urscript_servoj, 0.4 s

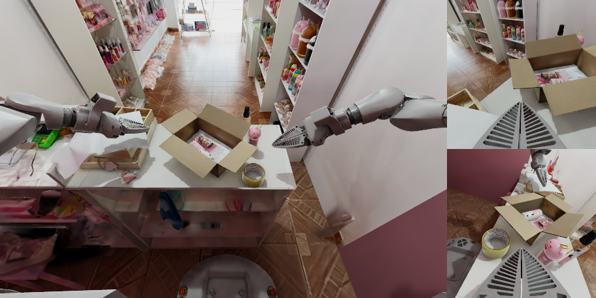R joints 37 -62 -124 -69 51 41 55, 535 -172 133, 7 80 -59, 95 13 29, 0. L joints 41 62 3 -87 -26 25 -59, 617 342 138, 54 -56 -63, -76 -65 -7, 0. Base. Head 0 48. Camera 61 27 624, 68 0 -74, 1 -100 0
servoj([0.6493, -1.0868, -2.1667, -1.2083, 0.8894, 0.7156, 0.9661]) # right
rq_move(255) # right
servoj([0.7211, 1.0735, 0.0465, -1.5166, -0.4625, 0.4320, -1.0276]) # left
rq_move(255) # left
set_base([0.000, 0.000, 0.0000])
set_head([0.0000, 0.8303])

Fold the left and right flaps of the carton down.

servoj([0.6307, -1.0633, -2.1640, -1.2009, 0.8772, 0.7145, 0.9310]) # right
servoj([0.6934, 1.0480, 0.0865, -1.4957, -0.4450, 0.4229, -1.0200]) # left
set_base([0.000, 0.000, 0.0002])
set_head([0.0000, 0.8285])
